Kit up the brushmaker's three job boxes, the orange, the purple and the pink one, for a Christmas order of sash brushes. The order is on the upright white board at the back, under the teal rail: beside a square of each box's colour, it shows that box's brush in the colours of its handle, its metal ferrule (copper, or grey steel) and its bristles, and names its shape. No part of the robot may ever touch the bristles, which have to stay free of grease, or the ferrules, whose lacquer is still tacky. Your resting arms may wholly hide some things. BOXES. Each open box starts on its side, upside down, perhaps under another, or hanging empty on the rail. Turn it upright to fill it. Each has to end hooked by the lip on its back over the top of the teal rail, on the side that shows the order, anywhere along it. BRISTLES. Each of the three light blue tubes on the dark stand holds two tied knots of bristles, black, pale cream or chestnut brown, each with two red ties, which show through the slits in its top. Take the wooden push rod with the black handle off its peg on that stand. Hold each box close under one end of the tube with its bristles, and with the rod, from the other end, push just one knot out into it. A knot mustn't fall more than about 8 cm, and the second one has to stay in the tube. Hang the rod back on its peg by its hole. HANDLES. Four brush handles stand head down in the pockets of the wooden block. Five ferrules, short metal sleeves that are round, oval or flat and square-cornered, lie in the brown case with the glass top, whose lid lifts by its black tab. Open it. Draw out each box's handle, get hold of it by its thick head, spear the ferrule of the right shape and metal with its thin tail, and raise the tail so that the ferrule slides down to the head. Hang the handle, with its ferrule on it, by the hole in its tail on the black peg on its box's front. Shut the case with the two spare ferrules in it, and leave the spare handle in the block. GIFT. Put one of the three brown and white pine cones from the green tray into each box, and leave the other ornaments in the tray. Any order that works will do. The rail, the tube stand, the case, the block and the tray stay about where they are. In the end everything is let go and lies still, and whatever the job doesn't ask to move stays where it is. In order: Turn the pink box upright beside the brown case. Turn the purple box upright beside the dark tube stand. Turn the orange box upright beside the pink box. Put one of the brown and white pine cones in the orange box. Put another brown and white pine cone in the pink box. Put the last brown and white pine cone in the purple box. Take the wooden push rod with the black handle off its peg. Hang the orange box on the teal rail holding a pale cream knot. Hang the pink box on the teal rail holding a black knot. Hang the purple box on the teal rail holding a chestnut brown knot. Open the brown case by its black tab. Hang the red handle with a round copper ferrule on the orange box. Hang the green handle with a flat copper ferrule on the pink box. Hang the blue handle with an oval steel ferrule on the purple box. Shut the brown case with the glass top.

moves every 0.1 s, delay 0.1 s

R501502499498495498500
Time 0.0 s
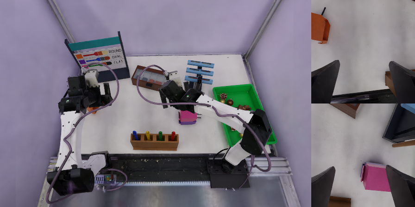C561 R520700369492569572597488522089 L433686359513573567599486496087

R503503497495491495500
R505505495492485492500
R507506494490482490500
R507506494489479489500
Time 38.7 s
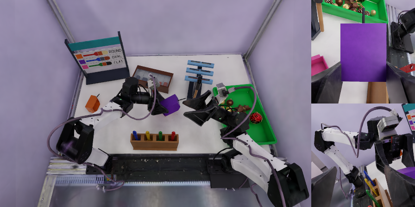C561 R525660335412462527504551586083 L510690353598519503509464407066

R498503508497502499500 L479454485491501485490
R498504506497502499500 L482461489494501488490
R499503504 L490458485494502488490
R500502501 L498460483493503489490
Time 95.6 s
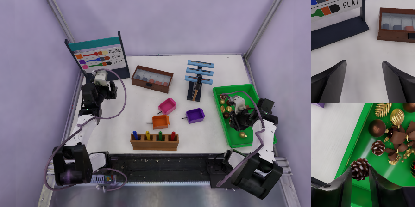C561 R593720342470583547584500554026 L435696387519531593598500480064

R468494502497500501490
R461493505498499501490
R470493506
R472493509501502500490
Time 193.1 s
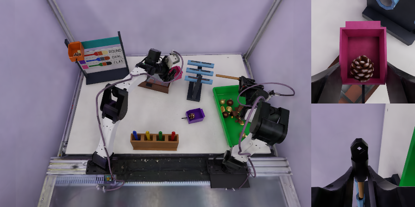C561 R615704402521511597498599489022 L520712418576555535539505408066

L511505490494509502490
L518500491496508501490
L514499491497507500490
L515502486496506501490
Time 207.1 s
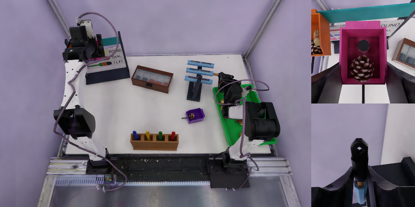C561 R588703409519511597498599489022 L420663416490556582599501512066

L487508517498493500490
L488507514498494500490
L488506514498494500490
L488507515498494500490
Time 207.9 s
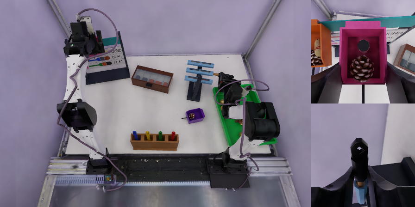C561 R588703409519511597498599489022 L419663422488556582599501514066

L490508506498495500490
L490508506498495500490
L491508505498495500490
L494507503498497500490
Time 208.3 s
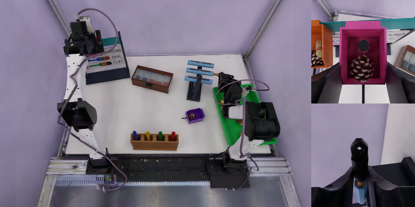C561 R588703409519511597498599489022 L417664423486557581599501516066

L497502501
L500498500
L501497500
L501498500
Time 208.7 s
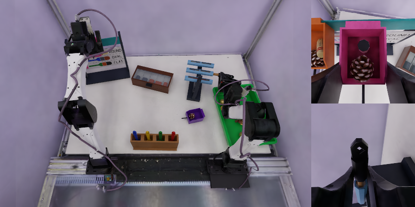C561 R588703409519511597498599489022 L416666423484558580598501519066

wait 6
R506500499 L499499505
R512500497 L498499510501500499490
R511500498 L498500510
R510500497 L497506511
R506499498 L496510510
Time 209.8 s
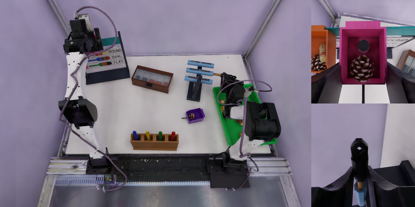C561 R591704409521512597497599489022 L416663425484556581598501519066

R508499498 L496508511
R505498498 L497508507
R505498498 L499508503
R504499498 L500507501
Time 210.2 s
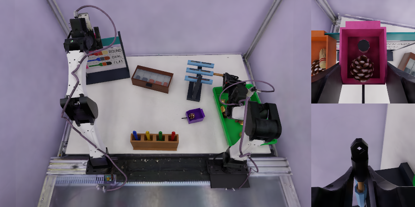C561 R594704408521512597497599489022 L414664428483556581598501520066

R506499498 L500506501
R507499498 L500506501
R503499498 L500506501
R501499499 L500506501
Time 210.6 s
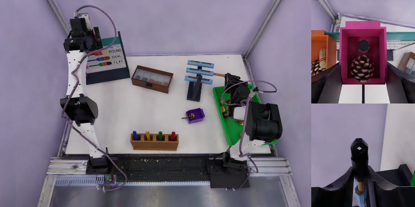C561 R597704408521512597497599489022 L414664428483557581598501520066

R498499500 L501505501
R498498500 L501503500
R498498500
R498498500
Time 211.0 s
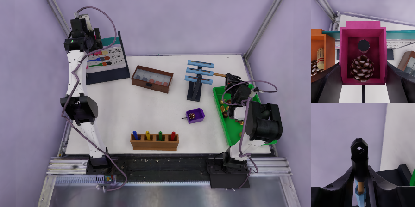C561 R597704407520512597497599489022 L414666428484558580598501519066

hold
hold
hold
hold
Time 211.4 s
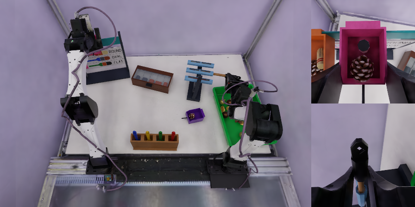C561 R597703407520511597497599489022 L414666428484558580598500519066

hold
R507501499 L500503500
R513501497 L500507500
R520501496 L500510500
R521501496 L500506500
R519501496 L500497501505500500490
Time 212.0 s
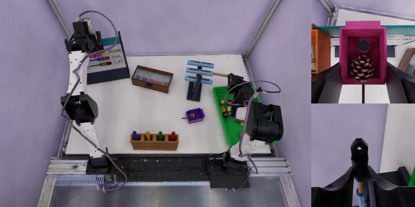C561 R601703406521511597497599489022 L414672428484561577598501519066

R517501496 L500500500505500500490
R517501497 L500499500503500500490
R518501497
R511501499
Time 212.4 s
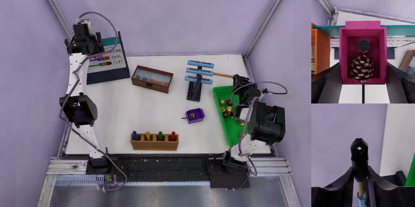C561 R608703405521511597497599490022 L415672428484559579598500519066

R510501500
R509501502 L500498500
R511501502
R510501503
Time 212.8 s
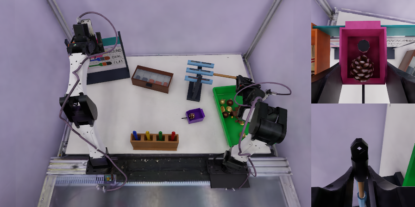C561 R612703403520511597497599490022 L415672428484559579598500519066

R508501504
R508502504
R510503504
R512503504
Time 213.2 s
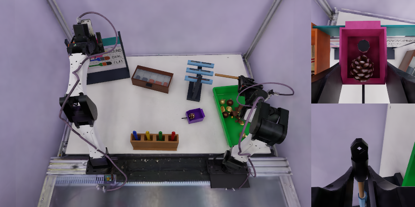C561 R614702402520510597498599490022 L415672428484559579598500519066

R510504504
R507505505
R504506505
R503506506
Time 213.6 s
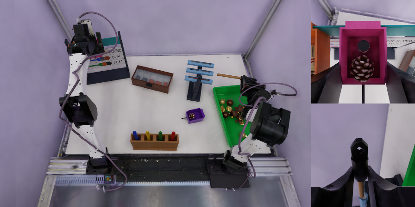C561 R616702402520509598498600491022 L415672428484559580598500519066

R503506506
R504506506
R504506506
R503506505
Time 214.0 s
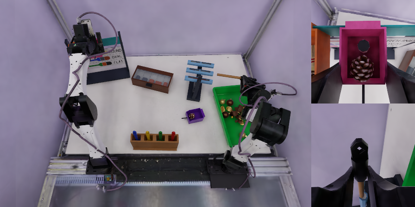C561 R616702403520510598498600491022 L415672428484559580598500519066

R502504502
R501502500
hold
hold
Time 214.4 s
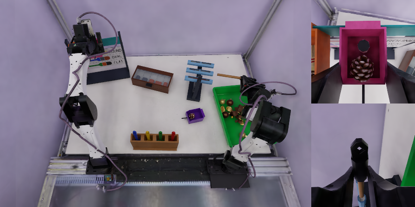C561 R617703403520511597497599489022 L415672428484559580598500519066

hold
hold
R499499488499500499490 L500499500501500500515
R499500476497500500490 L500499500501500500515
R496500463495500500490 L500499500501500500514
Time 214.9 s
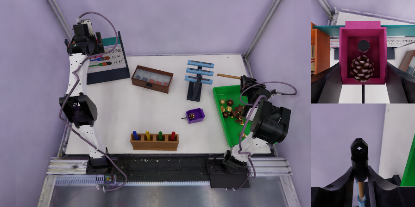C561 R617704403520512597497599488022 L415672428484558580598500519072

R491500454493500501490
R483501465494499501490 L502497485
R478506477494498502490 L505491473497500500500
R480513488494498502490 L505488471497500500500
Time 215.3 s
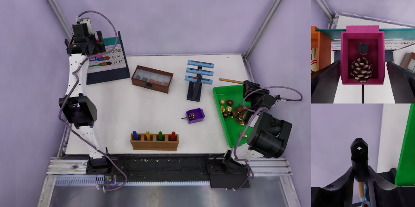C561 R617700392521514597498599486022 L415670428484556581598499519080

R486517492494498503490 L511483465498503501500
R490514493495499502490 L517489462497506501500
R493509494497500501490 L520500461494509501500
R494507494 L527509464494512501500
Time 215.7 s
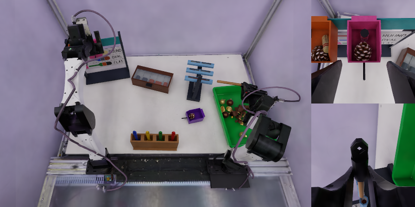C561 R614702391520518596497598483022 L416662418485553584598498519080

R494505494 L536516467494516501500
R494504496 L543524468494519502500
R497502498 L535518480496516502500
L534517486498516502500
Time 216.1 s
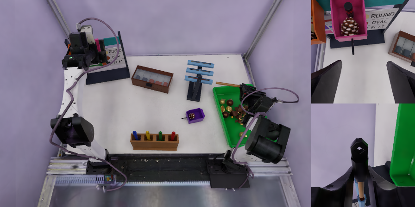C561 R613703389519519596496598481022 L425664406495556583600498507080

L535518489499516501500
L541527485499518501500
L535522489499515501500
L535519490500516501500
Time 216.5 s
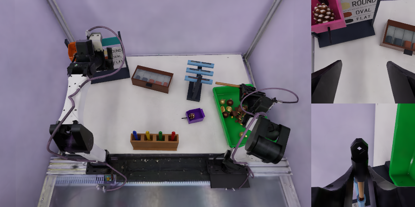C561 R613704389519520596496598481022 L434670401507557582600497494080

L536518491501516501500
L541526487500518501500
L535522490500515501500
L535521491501515500500
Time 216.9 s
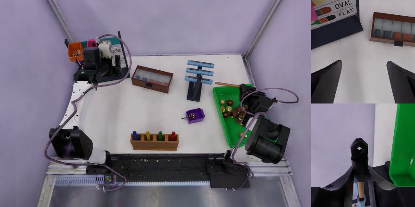C561 R613704389519520596496598481022 L444675397518556581598496481080

L535521491502515500500
L541527487501517500500
L534521489500515500500
L535520490501515500500
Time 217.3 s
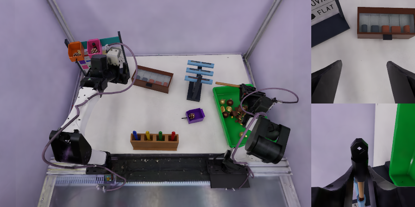C561 R613704389519520596496598481022 L454681393529555578595494469080

L535521490502516500500
L541527485501518500500
L535522488501515500500
L534521489501515500500
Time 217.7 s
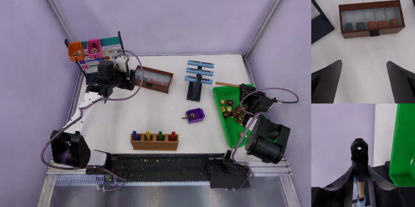C561 R613704389519520596496598481022 L463687389540554574590493457080

L535521488502515500500
L541526484502518500500
L534522486502515500500
L534522487502515500500
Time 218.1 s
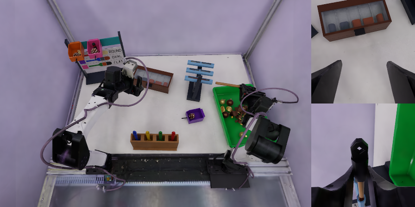C561 R613704389519520596496598481022 L473693385550552569584492446080

L535521487503515499500
L541526484502517499500
L534524486501515500500
L534526487501515500500
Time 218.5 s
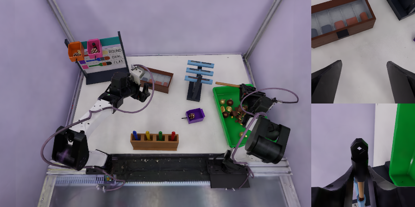C561 R613704389519520596496598481022 L482697380560549564576492436080

L535530487501515501500
L540537482500518501500
L533533485499515502500
L533531485500515501500
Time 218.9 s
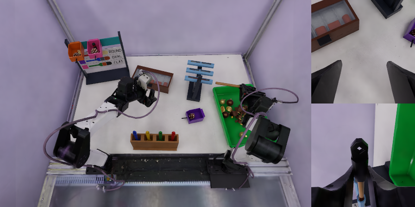C561 R613704389519520596496598481022 L491703376568546557567492426080

L534530485501515500500
L540535480501517500500
L533533482500515501500
L533532482501515501500
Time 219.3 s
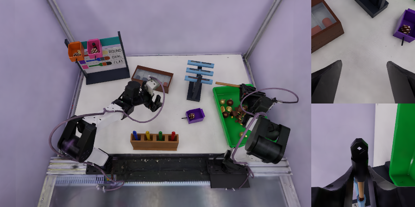C561 R613704389519519596496598481022 L501709372575544549557492419080

L534530483502515500500
L539534479502517500500
L532533481500514501500
L531532481501514500500
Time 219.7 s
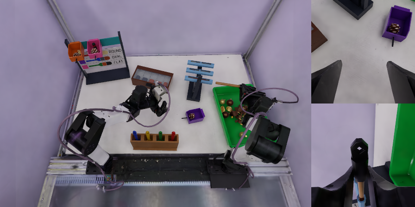C561 R613704389519519596496598481022 L510715368582542540547492412080

L533529481503514499500
L538533478504515499500
L531532479502513501500
L529530481503511501500
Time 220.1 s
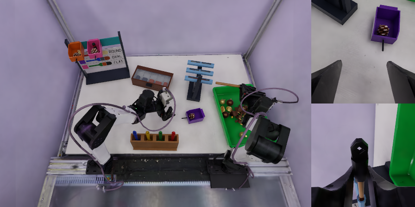C561 R613704389519519596496598481022 L520721364587539531536494407080

L527525485504509500500
L528525486505509500500
L527525486504508501500
L522521491504507501500
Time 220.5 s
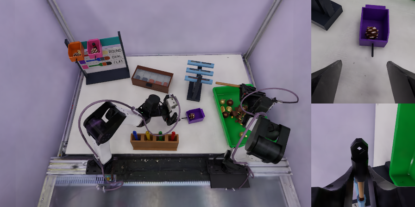C561 R613704389519519596496598481022 L527726359590537525529496404080

L520515496504505500500
L518512500504503500500
L518511501504502501500
L517512501503502501500
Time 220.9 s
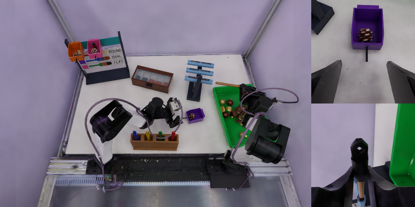C561 R613704389519519596496598481022 L531729357591535523525497403080

L516513501503502502500
L515515502502501502500
L513515501502501503500
L511514501502501503500
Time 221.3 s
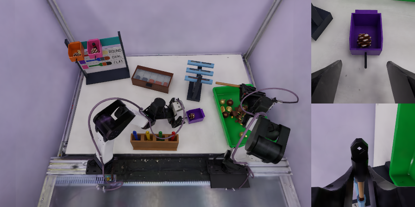C561 R613704389519519596496598481022 L534729358592533522524499403080

L508512501501501503500
L507512501501501503500
L506513501501501503500
L506513500501501503500
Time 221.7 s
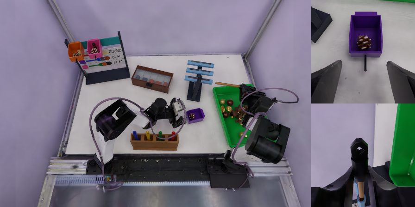C561 R613704389519519596496598481022 L535729358592533522524500403080

L504513500500501503500
L502508499
L501503500
hold
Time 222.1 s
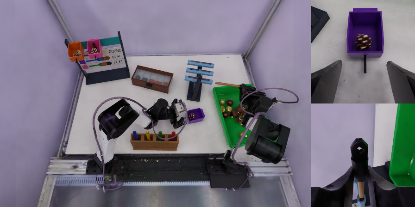C561 R613704389519519596496598481022 L537732358591535522523501403080

hold
L499502499
L499502498
L499502498
L499502499
L499502499
hold
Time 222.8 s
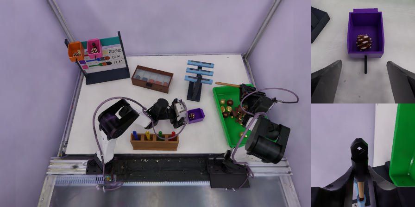C561 R613704389519519596496598481022 L537732358591535522523501403080

hold
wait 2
L509502501500500500507
L518505502500500500507
L518505502500500500506
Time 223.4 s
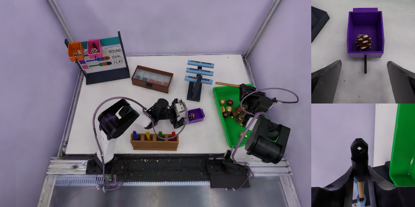C561 R613704389519519596496598481022 L538732358591535521523501403083

L518507502
L514507502
L515505505
L511504503
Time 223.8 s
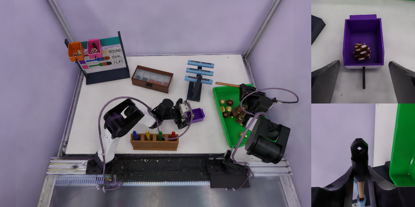C561 R613704389519519596496598481022 L543734359591535521521502402086

L509504502
L508504502
L509504503
L509504502
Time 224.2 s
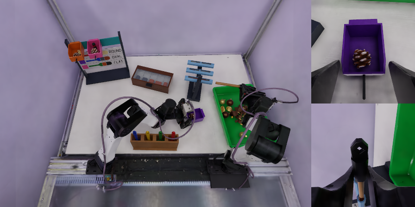C561 R613704389519519596496598481022 L547735359591535521522502402086

L509504502
L508504502
L506503502
L503502501
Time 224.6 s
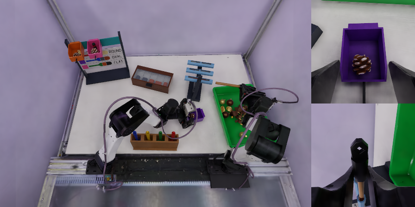C561 R613704389519519596496598481022 L549736360591535521522502402086

hold
hold
hold
L501500500499500499460
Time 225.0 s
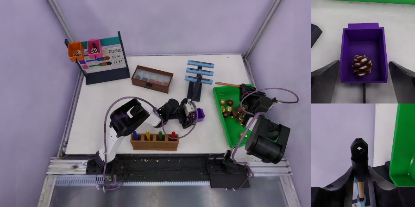C561 R613704389519519596496598481022 L549737360591535521522502402086

L501500500499500499460
L501500500499500499460
L501500500500500499460
L501500500500500499460
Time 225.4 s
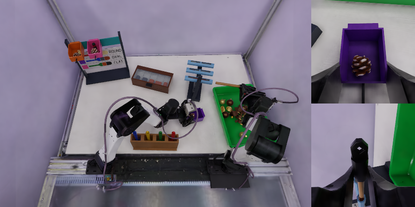C561 R613704389519519596496598481022 L550736360591535521522501403066

L500500500500500499460
hold
hold
hold
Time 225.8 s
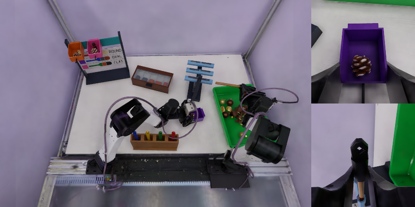C561 R613704389519519596496598481022 L550736360591535521522501403066

hold
L499489499
L499478499
L496468502500502501490
L493457506500503502490
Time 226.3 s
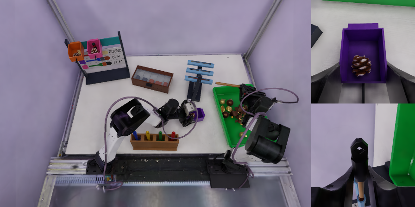C561 R613704389519519596496598481022 L550736360591535521523500403066

L485453516501505502490
L479451526503506500490
L471456534504507501490
L466465534504507502490
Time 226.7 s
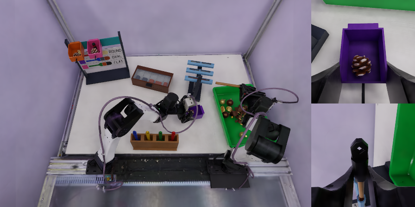C561 R613704389519519596496598481022 L546729364591538518520498402066

L467470530503509502490
L468470526503510501490
L478472517504510500490
L478471518504509499490
